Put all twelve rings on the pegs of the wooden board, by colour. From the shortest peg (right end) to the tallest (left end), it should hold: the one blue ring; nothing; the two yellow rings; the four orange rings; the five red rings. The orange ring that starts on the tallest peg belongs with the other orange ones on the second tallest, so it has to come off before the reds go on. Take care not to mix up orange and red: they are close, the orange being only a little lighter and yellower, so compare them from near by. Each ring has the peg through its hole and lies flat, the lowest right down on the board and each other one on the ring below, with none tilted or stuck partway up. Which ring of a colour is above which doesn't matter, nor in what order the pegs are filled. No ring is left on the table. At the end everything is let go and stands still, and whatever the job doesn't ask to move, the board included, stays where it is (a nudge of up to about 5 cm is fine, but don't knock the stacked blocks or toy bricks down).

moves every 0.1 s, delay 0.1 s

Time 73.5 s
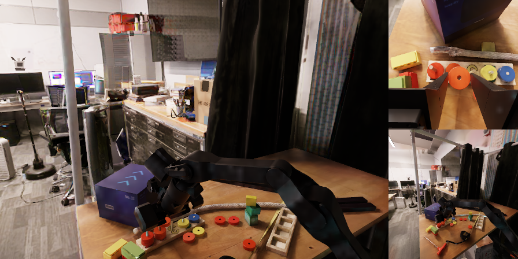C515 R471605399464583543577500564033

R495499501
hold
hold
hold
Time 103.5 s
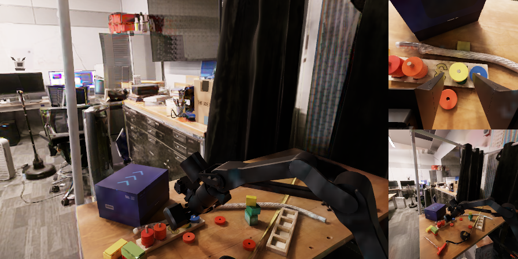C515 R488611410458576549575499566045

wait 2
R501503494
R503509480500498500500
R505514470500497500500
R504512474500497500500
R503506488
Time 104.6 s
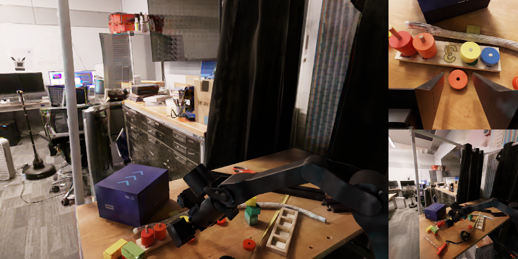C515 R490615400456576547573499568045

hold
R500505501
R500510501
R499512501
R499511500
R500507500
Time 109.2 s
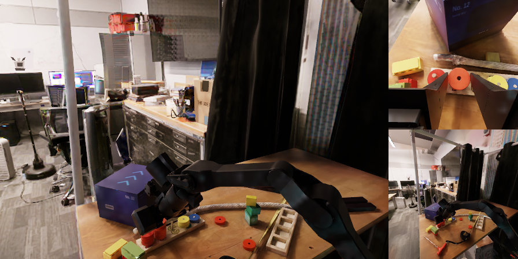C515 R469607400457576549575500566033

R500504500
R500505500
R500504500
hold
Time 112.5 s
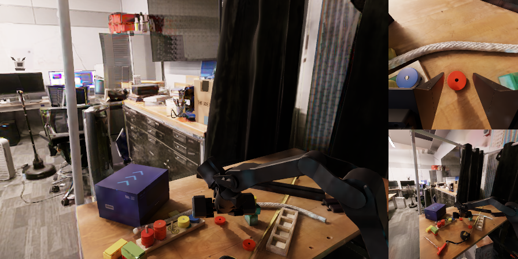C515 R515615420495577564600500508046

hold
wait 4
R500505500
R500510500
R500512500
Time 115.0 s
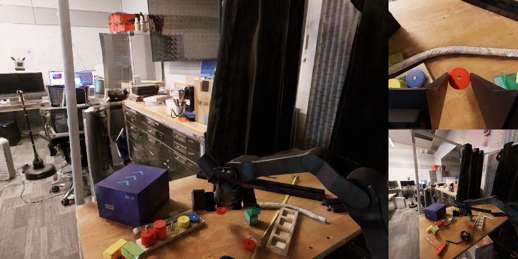C515 R515609420495577564600500509033

hold
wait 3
R491499499500498500500
R470496494500491500500
R443490486500482500500
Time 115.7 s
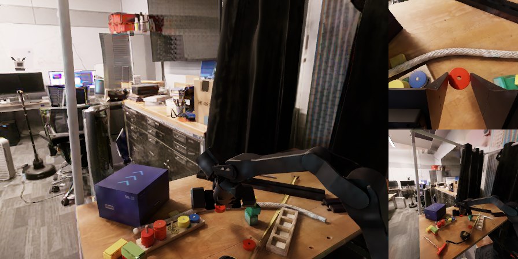C515 R511608420492577564599500512033

R423487475500475500500
R414487465500472500500
R414488457501472500500
R423489453501474500500
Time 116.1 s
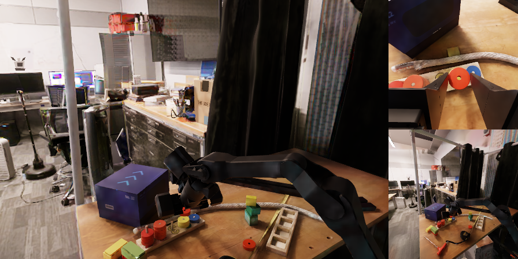C515 R475604403467577555586500552033

R441492457501478500500
R464495472500486500500
R486498490500494500500
R498499498
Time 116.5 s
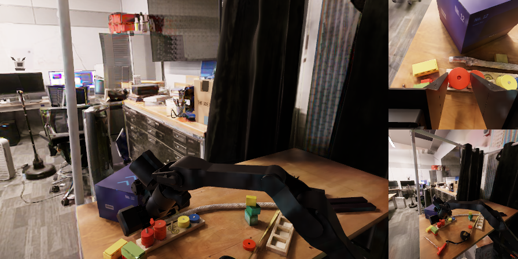C515 R462602393458577549576500565033

hold
hold
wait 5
R498501501
R497502502
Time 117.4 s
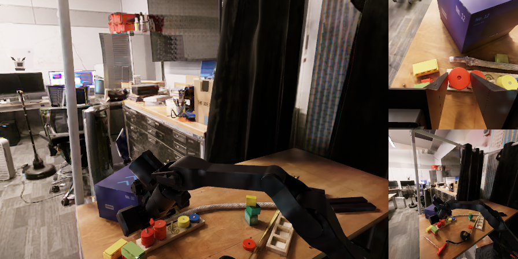C515 R462602394458577549576500565033

R496501502
R498502501
R500503501
R500504500
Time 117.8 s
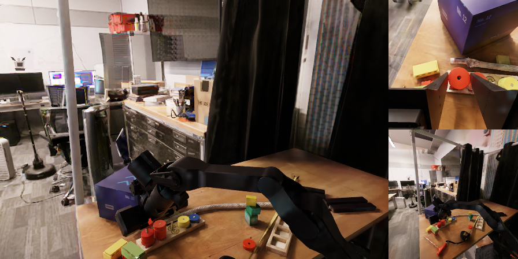C515 R461603394458577549576500565033

R499505500
R500505500
R500505500
R500504500
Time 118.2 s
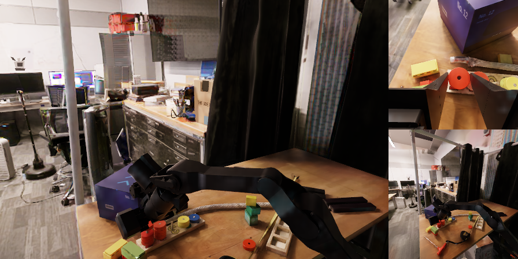C515 R461605394458577549576500565033

R500503500
hold
hold
hold
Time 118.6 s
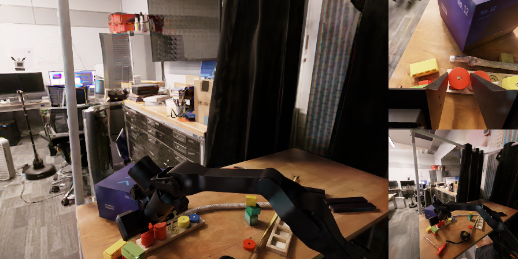C515 R461606394458577549576500565033

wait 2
R500501500
R500502500
R500503500
R499504499
R500502500500500500514
R500501500500500500514
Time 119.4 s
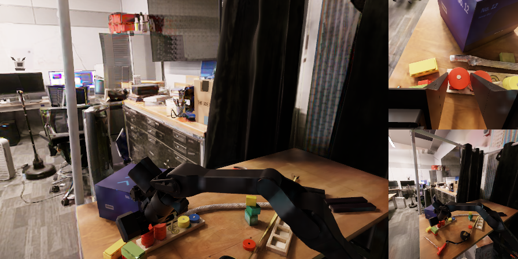C515 R461607394458577549576500565037

R500500500500500500510
hold
hold
hold
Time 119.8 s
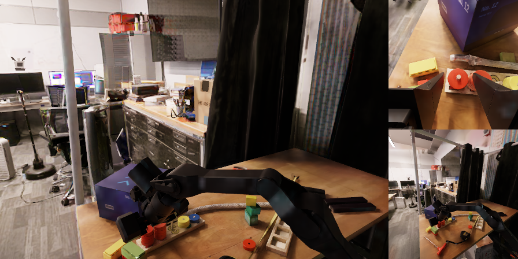C515 R461607394458577549576500565046

hold
R501496498
R503492497
R505490494
R506491491
R505496494
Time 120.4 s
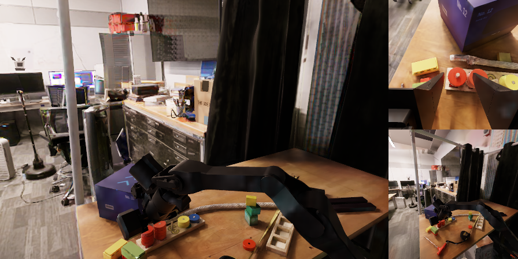C515 R463604392458577549575500566046

R502500497
hold
hold
hold
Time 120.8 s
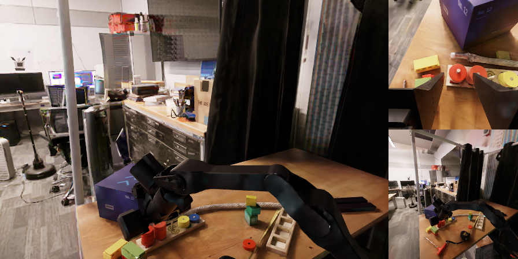C515 R463603391458577549575500566046

hold
R510504504499500497500
R536512513496499490500
R570522520491497481500
R598528518485495475500
R613528506479494474500
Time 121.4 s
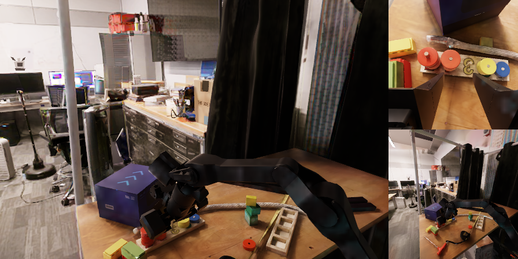C515 R488610398476589538572490569046

R615523492475494477500
R602516480475494483500
R579510475478496489500
R547504480486498495500
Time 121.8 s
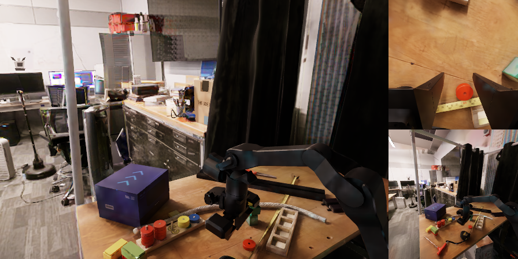C515 R529617394499600506564496576046

R518501491494499499500
R503500498
hold
hold
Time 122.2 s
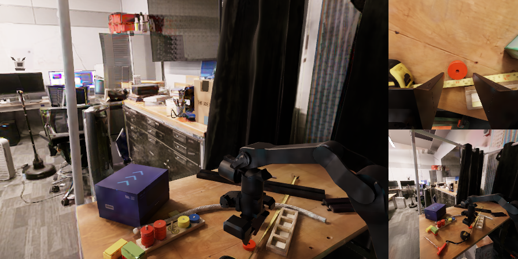C515 R534617391500600501564500577046

hold
R500506500
R500510499
R500511500
R499509500
R499507500
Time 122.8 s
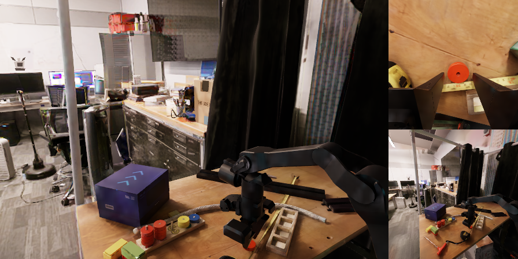C515 R534620391500600501564500577046

R500506499
R500503500500500500482
R500502500500500500482
R500500500500500500492
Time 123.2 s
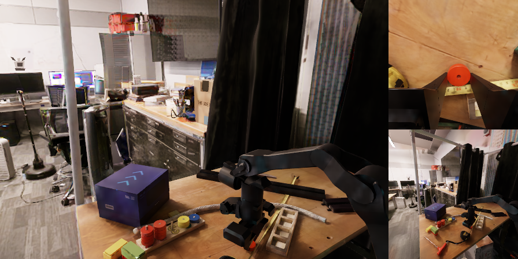C515 R534622391499600501564500577034

R500500500499500499494
R500500500499500499494
R500500500500500500494
R499498500500500500504
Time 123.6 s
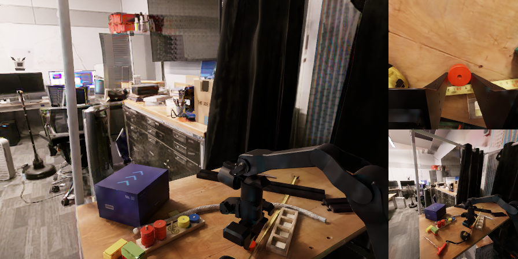C515 R534622391500600501564500577034

R498496500
R493496502500502500500
R488498503
R489499503500502500500
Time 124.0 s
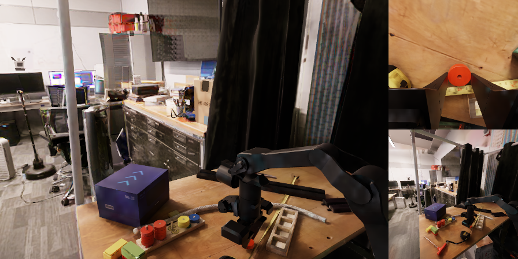C515 R531620392500600501565500576034

R494502502
R497505501
R499504500500501500514
R500502500500501500514
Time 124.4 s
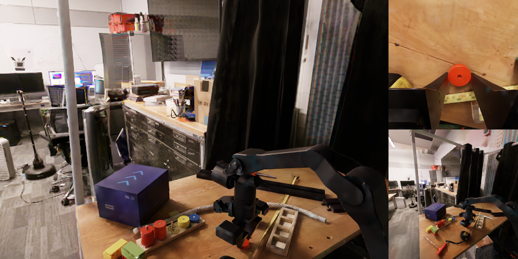C515 R529622392500600501566500575037

R501500500499501499510
hold
hold
hold
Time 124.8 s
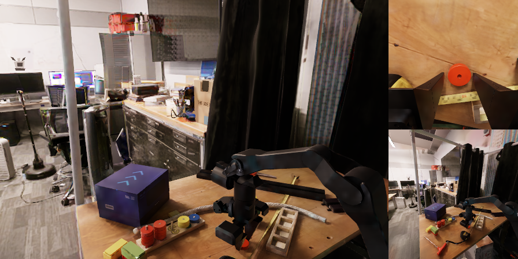C515 R529622392500600500566500575046

hold
R500497500505500506500
R499493500511500511500
R500494501513500514500
R500497501513500514500
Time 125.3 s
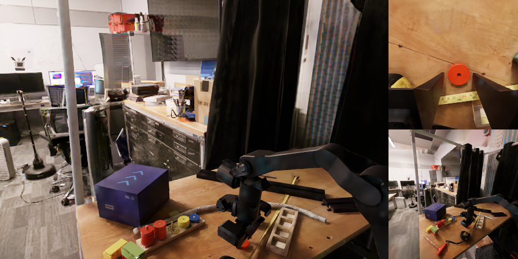C515 R529620392488599512567499574046

R499499500513500514500
R499498501513500514500
R499498501513500514500
R499499501513499514500
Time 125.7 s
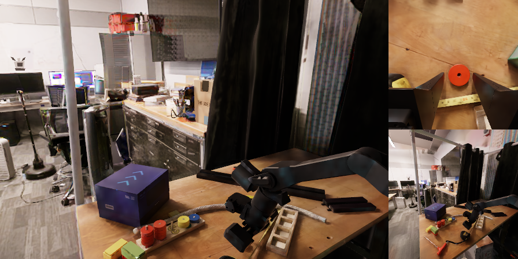C515 R529619393469591529567500574046

R498499501513499513500
R498499501512500513500
R499501501508500508500
R500505500502500503500
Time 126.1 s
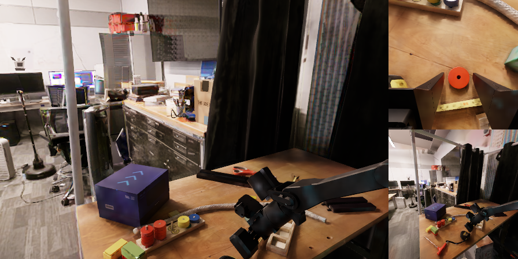C515 R528620393454579541566500575046

R500504500500500500481
R501501500500500500481
R501500500500500500493
R500500500500500500495
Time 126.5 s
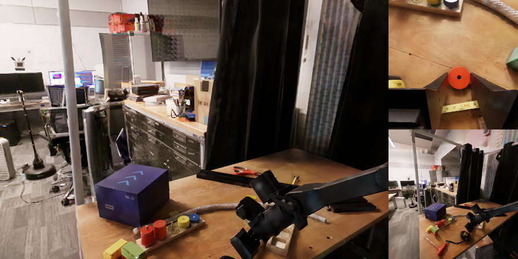C515 R528620393454579541567500575033

R500500499500500500495
R500500500500500500495
R500496500500500500505
R500491500
R488481500
R476473501
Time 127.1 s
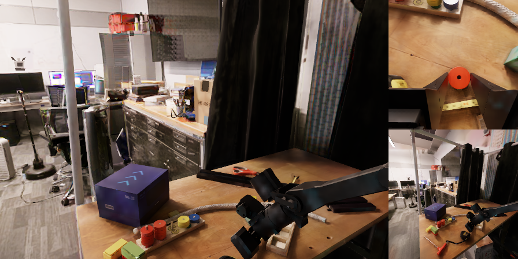C515 R527617393454579541566500575033

R481481500
R495494500
hold
hold
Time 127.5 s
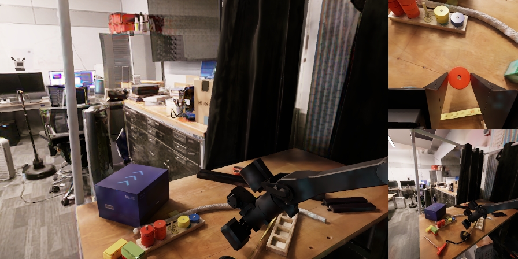C515 R522612393454579541567500575033

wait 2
R498500501
R492497504
R485493507
R478489509500501500500
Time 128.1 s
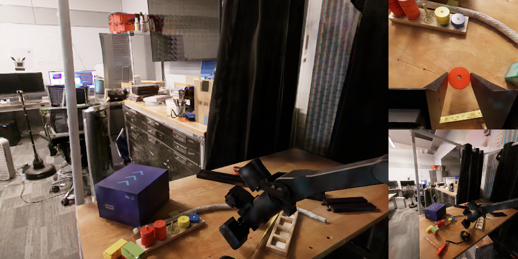C515 R519611394454579541566500575033

R471488511
R465487511499502500500
R461487511
R456486510
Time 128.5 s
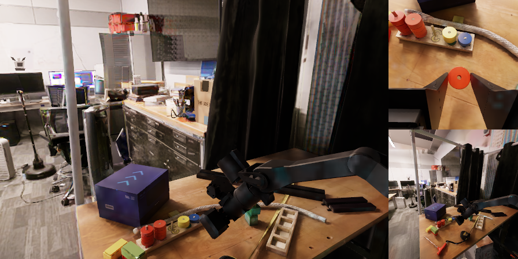C515 R506606398455579541568500574033

R454488508500501500500
R452490504500502500500
R452491501
R453493498500502500500
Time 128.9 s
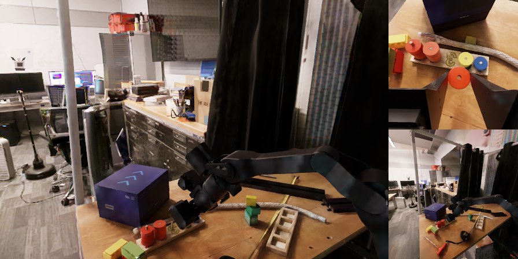C515 R486602400456579542569500573033

R456496495
R460498493
R465499491500501500500
R470499490501502501500
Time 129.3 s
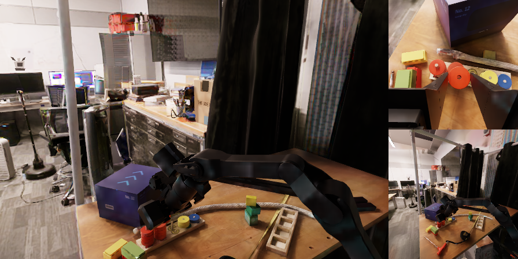C515 R470602396456579542569500572033

R476501491
R483501494
R490501497
R497500499
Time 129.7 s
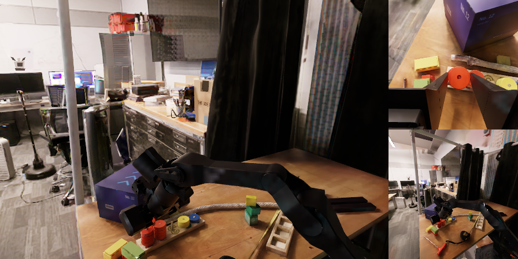C515 R462602393456579544570500571033

R500500500
hold
hold
hold
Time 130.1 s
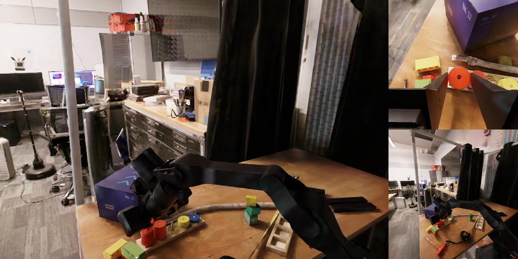C515 R462602393456579544570500571033

R499501502
R498502503
R497503502
R498503501
R499504501
R499504501
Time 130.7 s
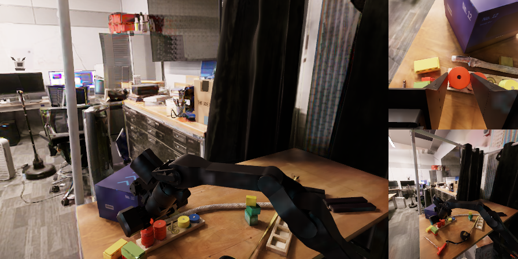C515 R461603394456579544571500571033

R500505500
R500506500
R499505499
R499503500
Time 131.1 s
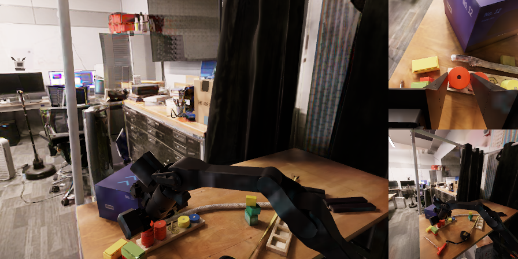C515 R461605394457579544571500571033

R500504500
R500504500
R500503500
hold
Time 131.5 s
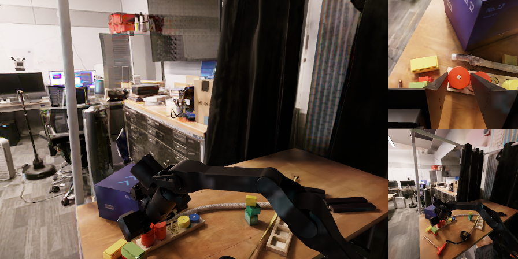C515 R461607394456579544571500571033

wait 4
R500500500500500500514
R500499499500500500514
R500499500500500500510
hold
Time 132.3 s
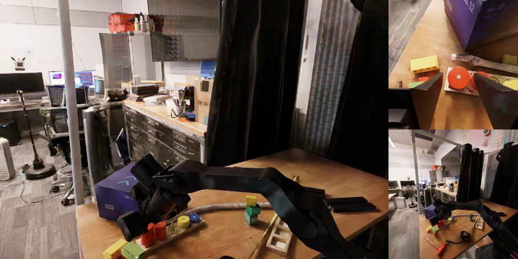C515 R461607394457579544571500571046

hold
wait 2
R502497498
R504493496
R510488491
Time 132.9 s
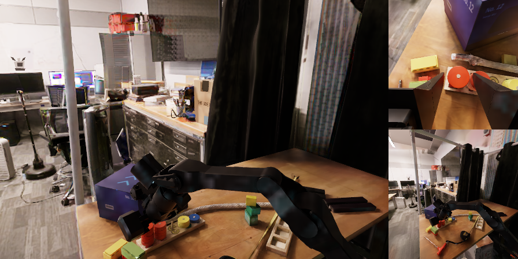C515 R462605394457579544571500571046

R514486485
R510492490
R503496497
hold
